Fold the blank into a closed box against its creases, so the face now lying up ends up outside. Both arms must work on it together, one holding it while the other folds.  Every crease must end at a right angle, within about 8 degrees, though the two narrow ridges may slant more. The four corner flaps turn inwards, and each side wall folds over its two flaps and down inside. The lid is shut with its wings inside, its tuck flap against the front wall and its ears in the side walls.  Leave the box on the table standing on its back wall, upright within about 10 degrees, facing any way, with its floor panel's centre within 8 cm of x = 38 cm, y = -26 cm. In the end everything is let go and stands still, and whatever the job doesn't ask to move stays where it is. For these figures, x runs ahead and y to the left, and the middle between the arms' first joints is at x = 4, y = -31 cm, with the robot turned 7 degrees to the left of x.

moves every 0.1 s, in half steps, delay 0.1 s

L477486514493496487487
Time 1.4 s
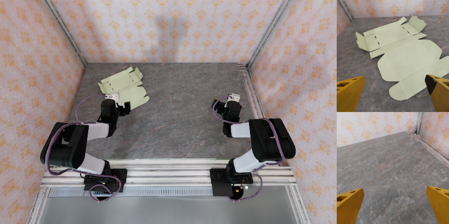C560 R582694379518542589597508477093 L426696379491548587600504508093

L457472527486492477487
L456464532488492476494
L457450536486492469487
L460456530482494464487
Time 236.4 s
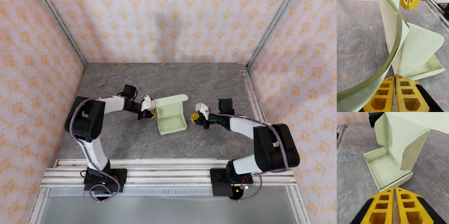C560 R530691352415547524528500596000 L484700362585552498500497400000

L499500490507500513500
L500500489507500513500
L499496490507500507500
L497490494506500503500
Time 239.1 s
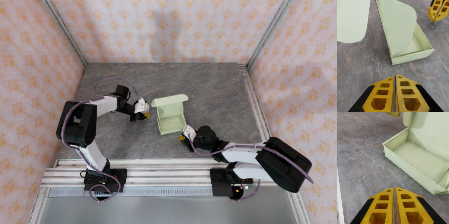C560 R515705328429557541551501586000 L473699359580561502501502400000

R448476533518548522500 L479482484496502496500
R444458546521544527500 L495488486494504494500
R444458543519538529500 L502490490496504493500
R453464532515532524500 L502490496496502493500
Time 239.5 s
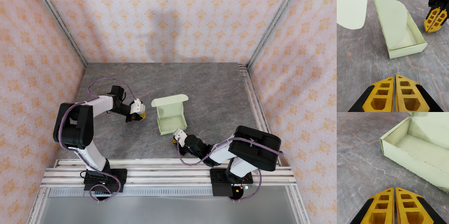C560 R507711328438557553563497577000 L469698357579561501500501400000

R466468525512528521500 L501490499496500493500
R474466528511522520500 L503490500496500493500
R481470529510516519500 L503490503497500494500
R487472529508512517500 L503492503
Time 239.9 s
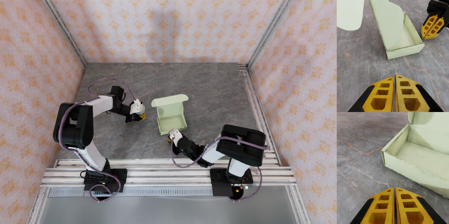C560 R502711330441554560570497572000 L469697356580560499500500400000

R487474527508508517500 L500496506
R487472529508508517500 L500498506
R485472528508506514500 L500500503
R484472521508504514500 L501504501
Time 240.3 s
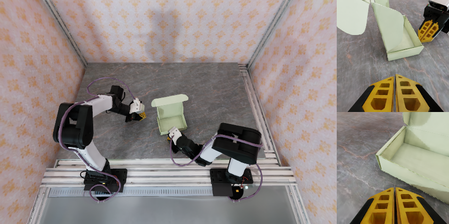C560 R501711333442553562572497570000 L469696357581559500500500400000

R486472514508502514500 L500504500
R489476508507502513500 L500504500
R490476507507502513500 L500504500
R490474507507502513500 L500504500
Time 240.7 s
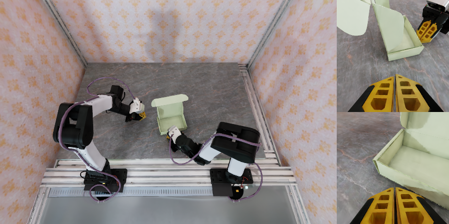C560 R501711334442552563573498569000 L469696357581559500500500400000

R490474507507502513500 L500504500
R490478507505502511500
R494482506505500509500
R497488503503500506500
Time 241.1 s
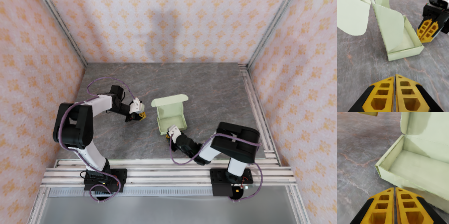C560 R499709335440549564573499569000 L469696357581559500500500400000

R501494501
hold
R504502499
R504504499
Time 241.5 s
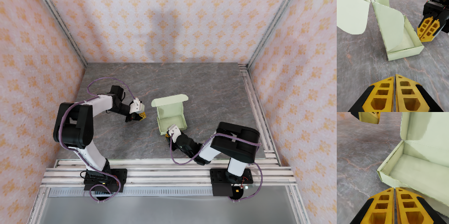C560 R499707336440547564573500568000 L469696357581559499500500400000

R504504499
R504504499
R503504497
R503504497
R502504496
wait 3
L501498507489492494500
L504498513478484488500
L505494517468478481500
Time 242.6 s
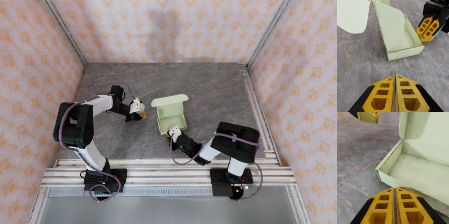C560 R499708335440547564573500568000 L470697357581558499501496400000

L507488521464474477500
L508482526464472474500
L509478527464472474500
L509478527464472474500
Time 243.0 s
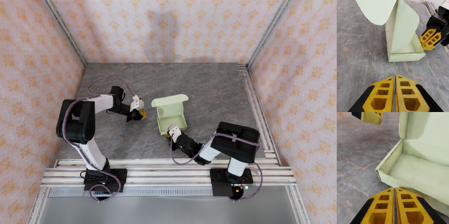C560 R499708335440547564573500568000 L470698358585552498511479403000

L508480528464472474500
L508480528462472472500
L507482527462472472500
L507484524461472471500
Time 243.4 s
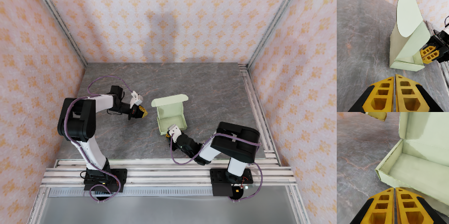C560 R499708335440547564573500568000 L472696362591542502522457412000

L505488520460472472500
L507490519460472472500
L505488520460472472500
L510488519460480472500
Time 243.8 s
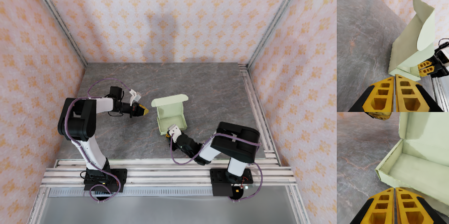C560 R499708335440547564573500568000 L473695364593535507528440425000

L515486516461486471500
L520488512460492469500
L523488503458496471500
L524486502458498471500
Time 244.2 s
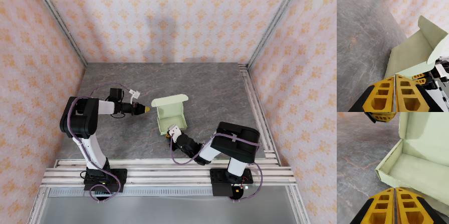C560 R499708335440547564573500568000 L474695367596526510526422443000

L528484498460500469500
L540484495472502477500
L551482495488502484500
L561474500502502490500
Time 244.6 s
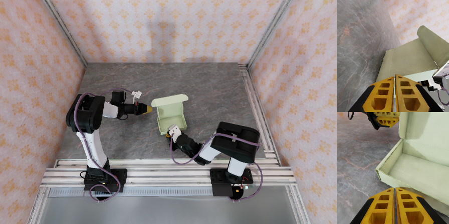C560 R499708335440547564573500568000 L479696366598516507518409463000

L561476503507500493500
L541484491511496497500
L523488481516492499500
L507492482514492500500
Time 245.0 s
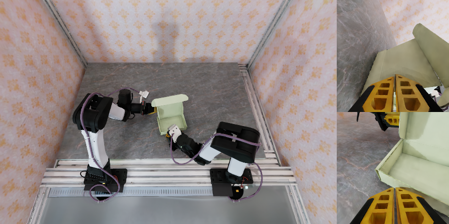C560 R499708335440547564573500568000 L488694364599513503513408463000

L505484482528496503500
L507474485542500507500
L506472486542500507500
L506478483542502509500
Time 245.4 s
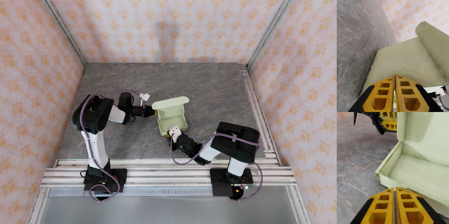C560 R499708335440547564573500568000 L489695361599514503514411458000

L505488482541504511500
L502494484532502511500
L503494483534502512500
L502494484535502513500
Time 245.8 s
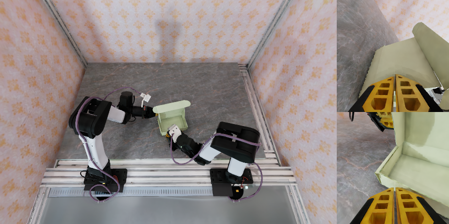C560 R499708335440547564573500568000 L490694359598518502516418445000

L502492487532502511500
L502492484535504513500
L503496486536504515500
L503492489532504513500
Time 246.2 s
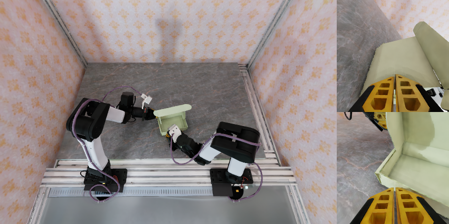C560 R499708335440547564573500568000 L490695357597523501518425436000

L503490494527502510500
L500488500520498506500
L500484506517498503500
L501480507517498500500
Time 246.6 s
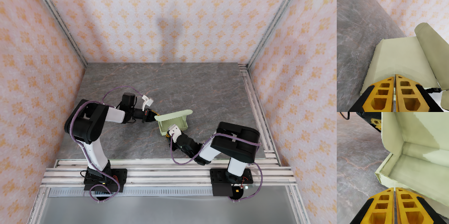C560 R499708335440547564573500568000 L490696355596527500520430432000

L501480507516498502500
L503482506514498500500
L503488503508498500500
hold
